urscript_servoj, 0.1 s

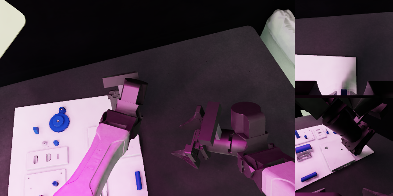R joints -4 79 38 2 -49 -32, 335 -159 108, 56 72 -42, 79 -61 0, 73. L joints -36 136 109 -24 -19 -22, 489 -51 33, 67 -8 -74, -11 -99 1, 26. Camera 158 -2 769, 44 -15 -89, -32 -95 1
servoj([-0.0656, 1.3770, 0.6683, 0.0266, -0.8556, -0.5546]) # right
rq_move(2) # right
servoj([-0.6202, 2.3715, 1.8992, -0.4213, -0.3306, -0.3900]) # left
rq_move(166) # left

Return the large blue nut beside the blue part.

rq_move(0) # right
servoj([-0.6202, 2.3121, 1.8933, -0.4199, -0.3330, -0.3886]) # left
rq_move(165) # left
